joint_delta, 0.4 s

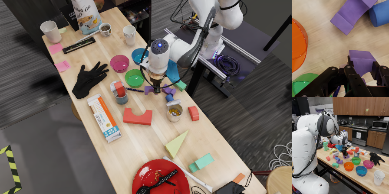R joints 0 7 4 -127 -2 136 43, 544 47 67, 1 0 -100, 61 80 0, 31. Camera 922 392 962, -30 -34 -89, -74 67 -1

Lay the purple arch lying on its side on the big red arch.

R497495505507508480498470
